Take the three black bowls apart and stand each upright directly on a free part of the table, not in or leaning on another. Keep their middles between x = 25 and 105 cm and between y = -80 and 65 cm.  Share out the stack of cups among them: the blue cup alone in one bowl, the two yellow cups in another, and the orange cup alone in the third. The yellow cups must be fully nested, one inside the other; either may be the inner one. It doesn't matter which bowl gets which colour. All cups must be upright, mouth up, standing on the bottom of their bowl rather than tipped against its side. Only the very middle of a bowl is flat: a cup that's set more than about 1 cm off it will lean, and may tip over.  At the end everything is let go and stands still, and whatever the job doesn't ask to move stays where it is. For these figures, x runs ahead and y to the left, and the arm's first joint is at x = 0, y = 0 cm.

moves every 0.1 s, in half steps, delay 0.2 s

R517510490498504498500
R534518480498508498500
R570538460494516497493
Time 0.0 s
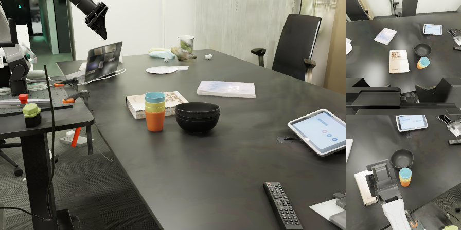C521 R433553606571568516523499403073

R600562441490524497493
R623578426487530495491
R632580421485532492500
R636574419485532488491
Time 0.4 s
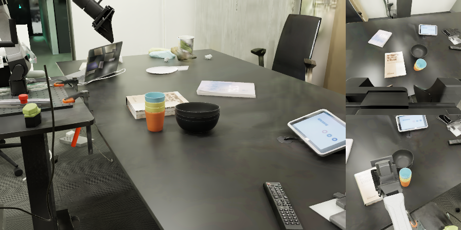C521 R443558601573568509515497401064

R638568418484532486500
R642558418484532482491
R646550416484534480500
R646550416484534480491
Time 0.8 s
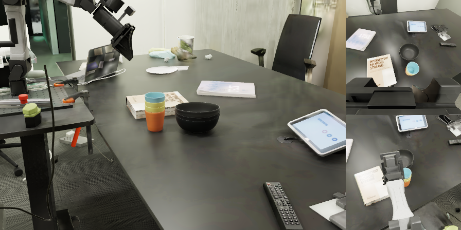C521 R465574587574567490497489401053

R641554414484536482500
R637560412484536484491
R631564411486538485500
R623576412487536487493
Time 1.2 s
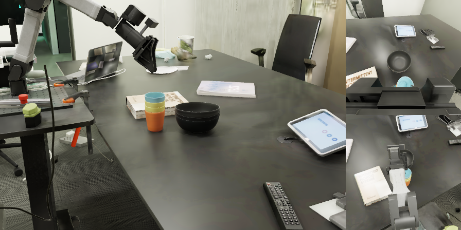C521 R486582577576560476482483403042

R615586415489534489500
R587594430491526493500
R562598445494518499500
R530576462496510502500
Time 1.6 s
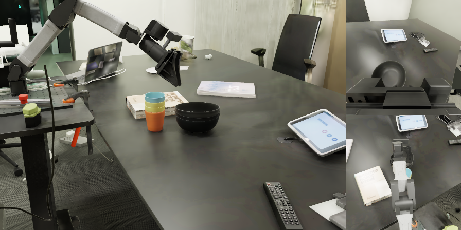C521 R510594564575551459464479409035

R517552476498506502500
R506530485
R507520489
R503524490
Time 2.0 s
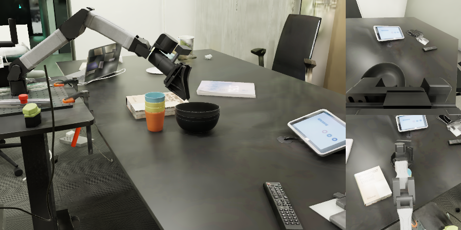C521 R514602560574552456462478410035

R499532490
R495538490498504504500
R495540490499504506500
R495536490499504506500
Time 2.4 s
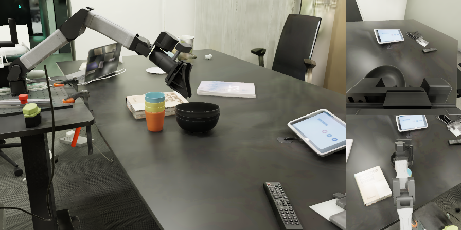C521 R515600560575550456461479410035

R495526492
R495508494
R500492498
R500490500
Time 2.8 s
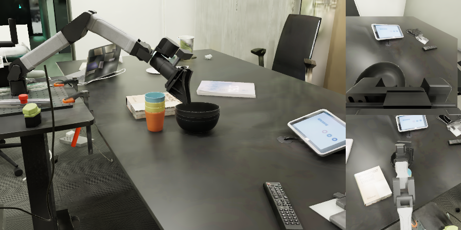C521 R514606559572552454460477411035

R500490502
R500492502
R500492502
R500492502
R500492502
R500492502
R500492502
R500492502
R507518487502500498500
R513544474
R523558467
R528576465
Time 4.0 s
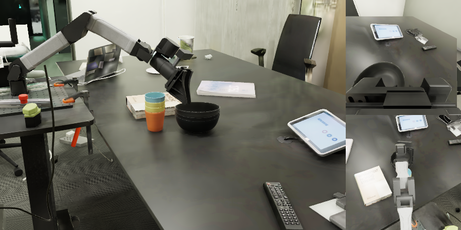C521 R514605558572551454460477411035

R520578478
R509568493500494504500
R507548505500494502500
R507532507500494500500
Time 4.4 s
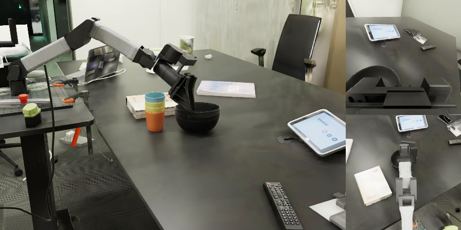C521 R518611552572550452457478413035

R507528507500494500500
R507530507500494500500
R507530507500494500500
R507530507500494500500
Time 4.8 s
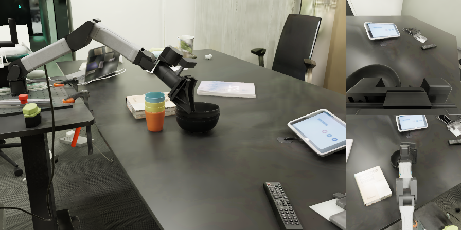C521 R518612552572550452457478412035

R503530508500494502500
R501524506
R498514504
hold
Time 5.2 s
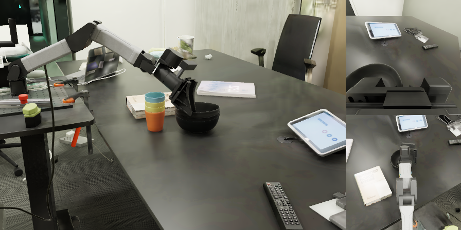C521 R518615553573550454459479411035

hold
hold
R496502498
R496502498
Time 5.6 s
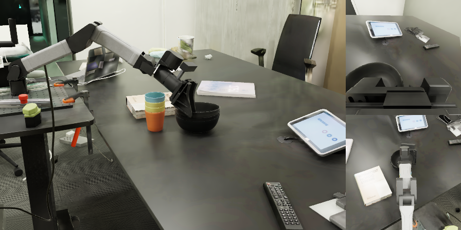C521 R519615553574550454459479411035

R496502500
R496502500
R496502500
hold
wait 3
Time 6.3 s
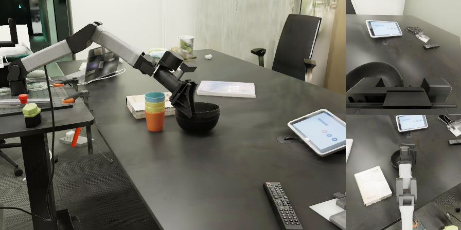C521 R518616553573550454459479411035

hold
R500498500500500500465
R500498500500500500465
R500498500500500500479
R498498498500502502492
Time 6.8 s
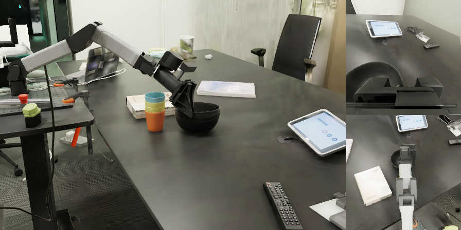C521 R519616553573550455459479411015

R496500496500502502493
R496500496498502502493
R496500496498502502493
R500476500508502499493
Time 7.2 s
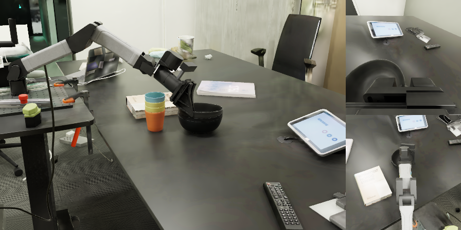C521 R519616554574550455460479411007

R506452503516502498493
R511408507527498489493
R517366510532496480494
R515324508533494468494
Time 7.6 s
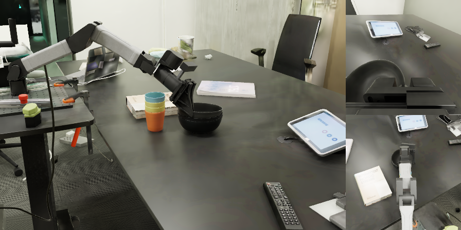C521 R519615554573552456459482411006

R519286510530492459500
R521264510527492451500
R522260514527492449500
R514274519527492451496
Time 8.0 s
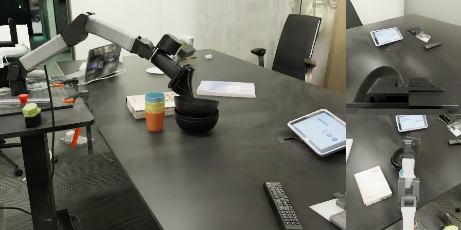C521 R519593553578551463458499409003

R509288523527490455496
R492354569523486467496
R474404613518482478496
R460456647515478488496
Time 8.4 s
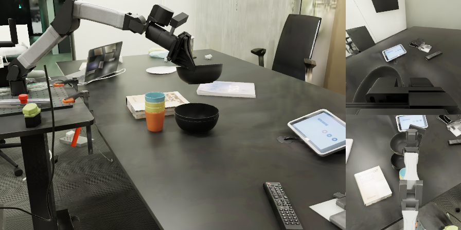C521 R519570554585542468460513409003

R467484675511474489496
R474494680511474487496
R472490666511478487496
R474476650510484483496
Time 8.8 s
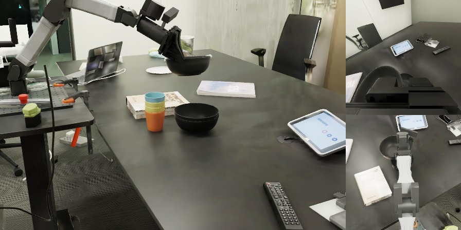C521 R510572574585547479468516407003

R477462641510488479496
R477458641510488479496
R478462647512488479496
R476470650514486482496
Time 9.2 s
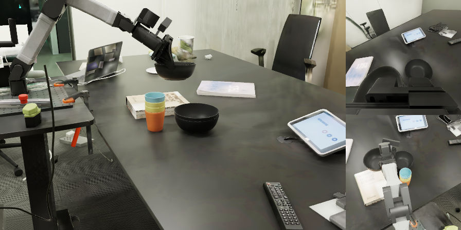C521 R500582599583554490478516404003

R474478650514488484496
R472482650515488486496
R474486650515488488496
R472496652515488490496
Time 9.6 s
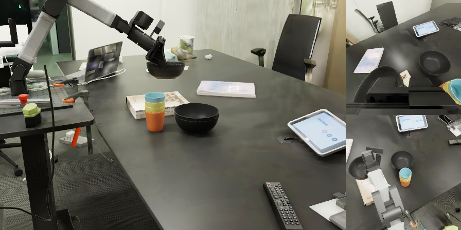C521 R492587623582557499487516402003

R472510652515488494496
R476538644514490496496
R479556637514492498496
R488574614513496494496
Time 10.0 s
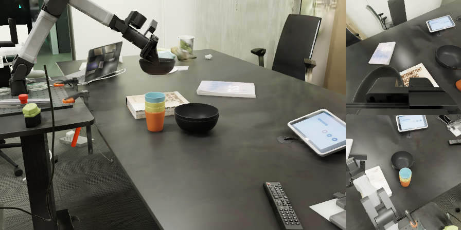C521 R483590646581557508497519402003

R501580597515500490496
R515582579517504486496
R520586568516506484496
R524570554516506484496
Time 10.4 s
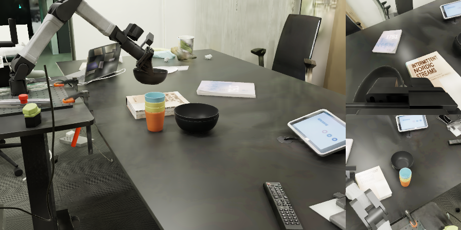C521 R476610663577563512501517402003

R525552548516504482496
R531514541518502482497
R530496535516502482497
R521496530513500487496
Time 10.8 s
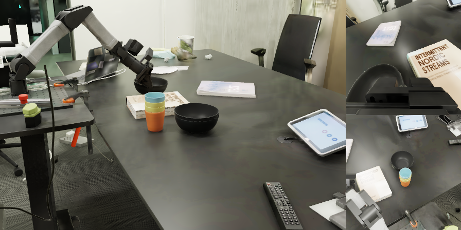C521 R475624666578562510499518402003

R517500526511500491497
R515500525509500493497
R513498523509500493497
R513498523509500493497
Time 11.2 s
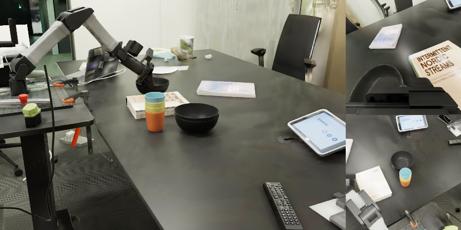C521 R477623667580559512499520402003

R510498521507500493497
R510500521507500493497
R508498519507500493497
R506498513506500495497
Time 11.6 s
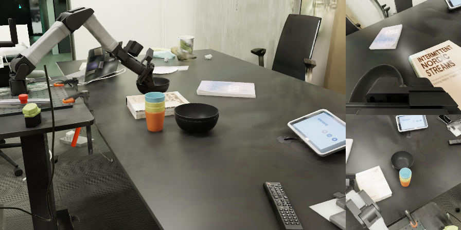C521 R478624668581558512499522402003

R503498508
R502498504
hold
hold
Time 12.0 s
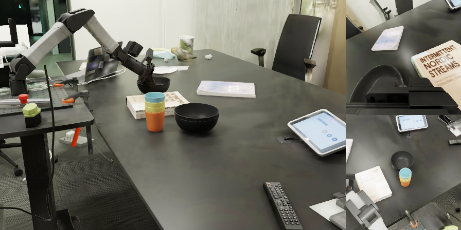C521 R478624670582556513499524403003

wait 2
R500498502500500500531
R500498502500500500531
R500498500500500500525
hold
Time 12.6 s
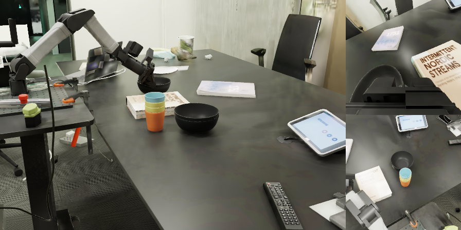C521 R479623670582556513499524403019

R498502496
R498504496
R498502496
R498502496
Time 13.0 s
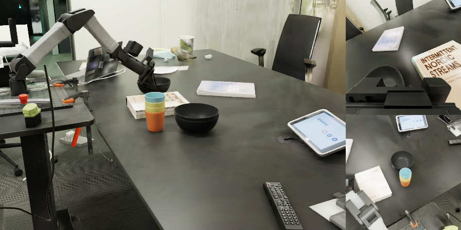C521 R479623671582555514500525403034

R499472490
R498440484
R503398470498498500500
R508356461
R534366422498490496500
R554404383496486496500
R560456351492482501500
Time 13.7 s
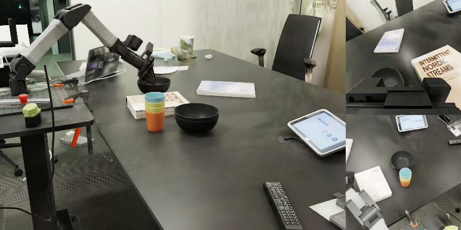C521 R479613669582556514500524403034

R555494339487478506500
R546498354488474503500
R547482376490468499500
R548474384492466497500
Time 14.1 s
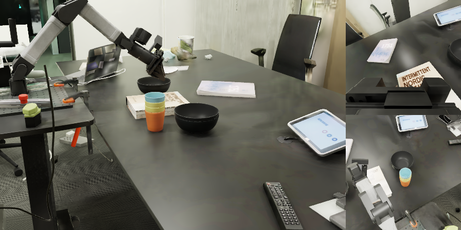C521 R491606644582555514501522403034

R552470386494466497500
R558470385494466497500
R557482377492468499500
R547516376490470505500
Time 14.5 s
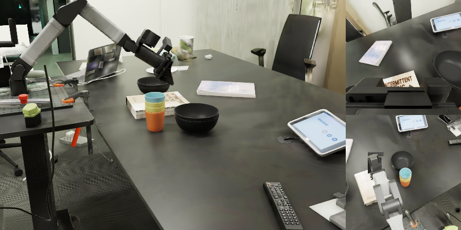C521 R501602622582554520511520403034

R535544379491470511500
R520566407493474513500
R509576433496478515500
R495560468497482512500
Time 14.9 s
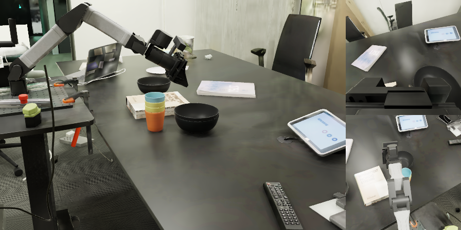C521 R514600599583551525519516403034

R493538493499484508500
R491514507501486506500
R496500504500490502500
R496496502500492502500
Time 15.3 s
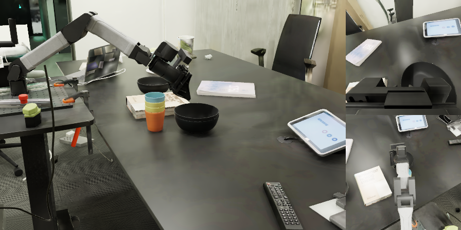C521 R515610590579555527523515404034

R494502501500494502500
R492504501500494504500
R492504501500494504500
R494504503
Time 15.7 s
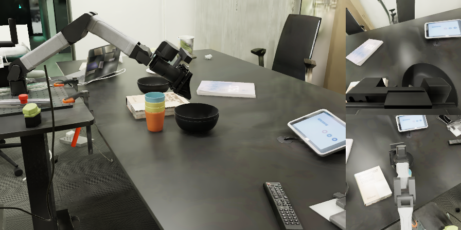C521 R515609591579555529525515404034

R496504502
R498504500
R498506500
R498506498
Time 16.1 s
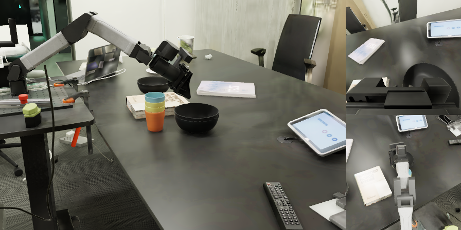C521 R515609592577555531527516405034

hold
hold
hold
hold
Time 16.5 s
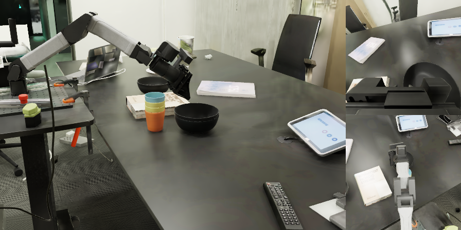C521 R514610592577556532527516405034

R509522505
R515546512
R524558515
R526556513
R524530515
R524502513501502494500
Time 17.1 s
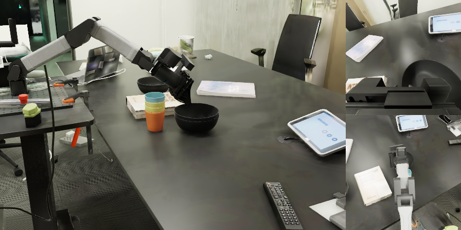C521 R515617592575558532527517405034

R523480510501502490500
R521476506501504490500
R515482504501504494500
R513486505501504494500
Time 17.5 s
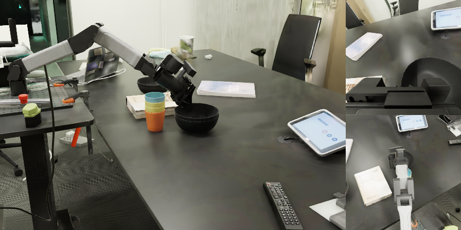C521 R517622593575558532528517405034

R513486505501504494500
R511486505499504494500
R510488503
R508490503
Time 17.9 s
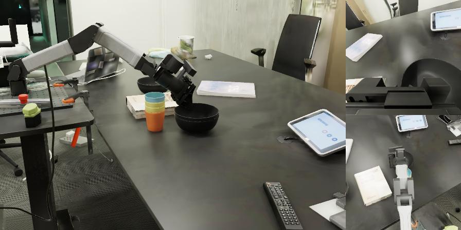C521 R517621593576557532527517405034

R504492502
R502494500
R502496498
R500496498
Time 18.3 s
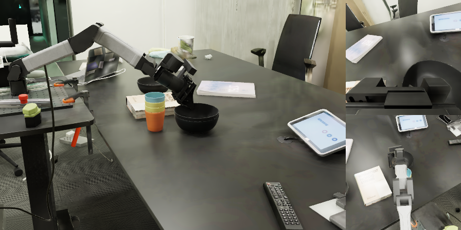C521 R518620594577556531527516405034

hold
hold
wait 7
R498498498500498502466
R498498500500498502466
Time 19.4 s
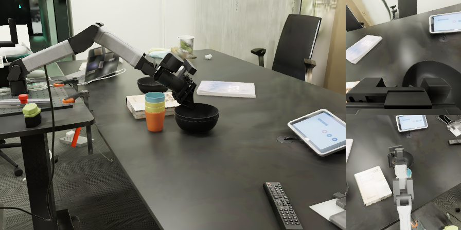C521 R519620594577556531526516405034

R498498500500498502480
R498498500502500502492
R498498498502500502492
R498500500502500502492
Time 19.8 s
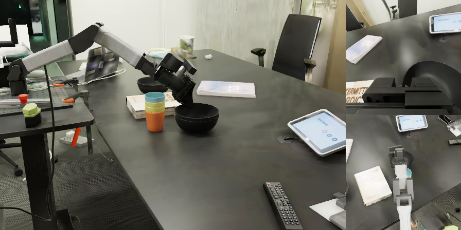C521 R519620594577555531527516405008

R504472498494500499492
R509446493483500496492
R513404489475500489492
R515364486468502481492
R513326493469502473494
R512306497470504467500
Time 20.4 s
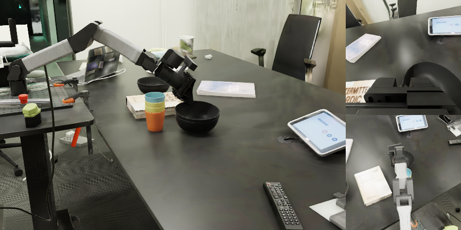C521 R519615592577557527527510404004

R511300493470504465500
R507306489470506465500
R500320482470506467497
R495326476470506469497
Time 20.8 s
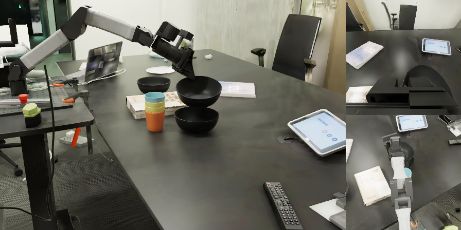C521 R520588593584550522528495404003

R468392443474500481497
R442450410477496488497
R419510388480490498497
R419546364484490502497
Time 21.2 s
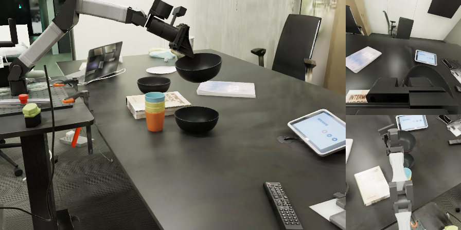C521 R517569591588544517527482405003

R427554365484488502497
R429546383486482498497
R433530401485476492497
R437518406485474488497
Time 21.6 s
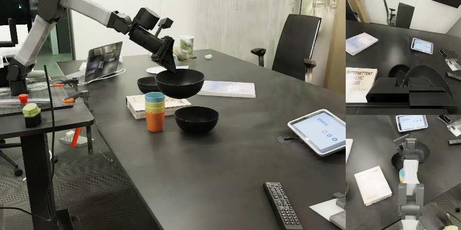C521 R499582569582555516530482406003

R453528421484476486497
R464546426484480484497
R478570442486484483497
R487590457488486483497
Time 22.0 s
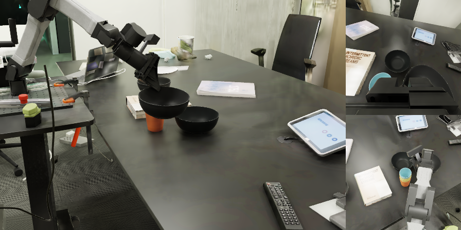C521 R486593553577560520538483409003

R500606464490488483497
R502624466490490485497
R503614473493492487497
R506592477490494485497
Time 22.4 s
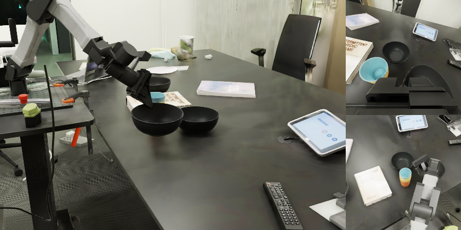C521 R480607547577559523541481411003

R516548482490496483497
R523518485490496481497
R523504485490496483497
R515506488492496485497
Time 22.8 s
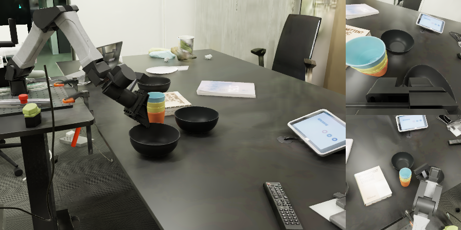C521 R478622545577560524542481411003

R511512491493496489497
R507514491493498491497
R505516491493498493497
R503516492495498492497
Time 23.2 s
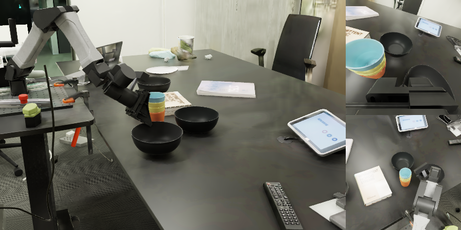C521 R480621544579557524542478412003

R503516492495498494497
R501516494495498494497
R504508496
R506498497
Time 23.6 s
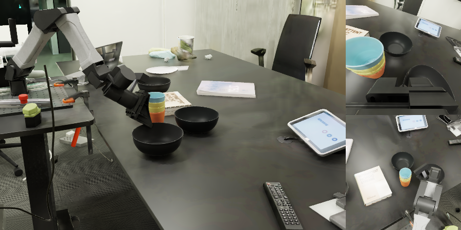C521 R480623544579556523542477412003

R506494497
R504494500
hold
hold
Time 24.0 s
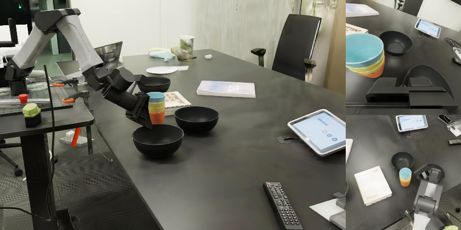C521 R480623543580555523542475413003

hold
R498500500500500502531
R498500500500500502531
R498500500502500502526
